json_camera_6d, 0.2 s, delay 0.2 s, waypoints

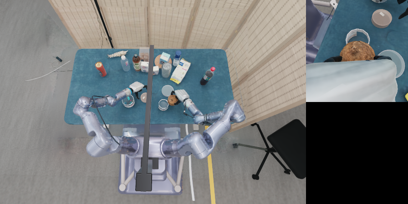R 154 -17 1169, -59 40 70, -26 -92 30, 54, tips -13 91 121, -24 136 140, -27 79 86, -39 82 70, -56 79 65. L -84 -66 1247, 45 60 67, 63 -74 24, 95, tips 14 76 133, 26 158 138, 30 80 88, 41 82 68, 57 79 64. Camera 1213, 0 -31 -95
{"right": {"position": [0.154, -0.017, 1.169], "rotation": [-0.761, 0.002, -0.649, -0.260, -0.918, 0.301], "gripper": 0.054, "thumb": [-0.013, 0.091, 0.121], "index": [-0.024, 0.136, 0.140], "middle": [-0.027, 0.079, 0.086], "ring": [-0.039, 0.082, 0.070], "little": [-0.056, 0.079, 0.065]}, "left": {"position": [-0.084, -0.066, 1.247], "rotation": [-0.637, -0.310, 0.706, 0.629, -0.739, 0.242], "gripper": 0.095, "thumb": [0.014, 0.076, 0.133], "index": [0.026, 0.158, 0.138], "middle": [0.030, 0.080, 0.088], "ring": [0.041, 0.082, 0.068], "little": [0.057, 0.079, 0.064]}}

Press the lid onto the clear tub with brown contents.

{"right": {"position": [0.128, -0.009, 1.169], "rotation": [-0.761, -0.002, -0.649, -0.252, -0.921, 0.298], "gripper": 0.037, "thumb": [-0.013, 0.091, 0.121], "index": [-0.024, 0.136, 0.140], "middle": [-0.027, 0.079, 0.086], "ring": [-0.039, 0.082, 0.070], "little": [-0.056, 0.079, 0.065]}, "left": {"position": [-0.075, -0.053, 1.263], "rotation": [-0.636, -0.311, 0.706, 0.631, -0.737, 0.243], "gripper": 0.101, "thumb": [0.014, 0.077, 0.133], "index": [0.026, 0.157, 0.138], "middle": [0.030, 0.080, 0.088], "ring": [0.041, 0.082, 0.068], "little": [0.057, 0.079, 0.064]}}
